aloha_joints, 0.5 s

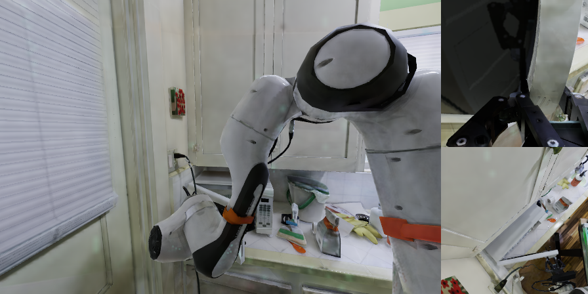R joints 14 14 20 -135 -64 102 -26, 445 50 135, 24 -84 -48, -97 -26 -3, 36. Camera 17 371 552, 85 -52 -11, -52 -85 -1
[0.239, 0.247, 0.350, -2.365, -1.116, 1.778, -0.450, 0.41]

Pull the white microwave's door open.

[0.273, 0.326, 0.366, -2.257, -1.031, 1.672, -0.453, 0.65]
